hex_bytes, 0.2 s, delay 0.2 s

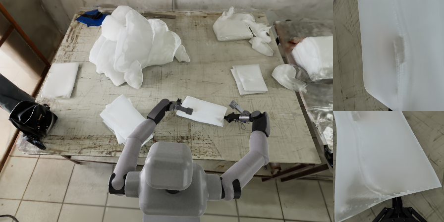R 425 1221 633, -54 75 38, 64 6 77, 0. L 97 1222 757, 42 74 52, -28 65 -70, 0. Camera 1253, -1 87 49, 100 1 0

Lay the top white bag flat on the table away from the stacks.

7C681B7DB800800800FFF7B98037F7800800800FFF
